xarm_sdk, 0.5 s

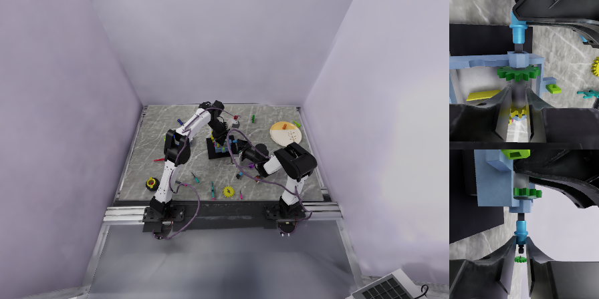R 374 -83 97, 65 73 -19, 24 3 97, 16. L 375 7 99, -16 -53 -83, -96 -13 26, 20. Camera -196 22 937, 53 -3 -85, -2 -100 2
right.set_servo_cartesian([374.1, -83.3, 96.8, 101.1, -9.0, 136.6])
right.set_gripper_position(154)
left.set_servo_cartesian([374.6, 6.8, 99.2, 162.6, -29.1, -73.4])
left.set_gripper_position(195)

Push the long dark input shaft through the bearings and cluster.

right.set_servo_cartesian([373.1, -63.3, 98.8, 101.0, -9.4, 137.3])
right.set_gripper_position(0)
left.set_servo_cartesian([374.6, 7.2, 99.4, 162.6, -29.1, -73.5])
left.set_gripper_position(0)
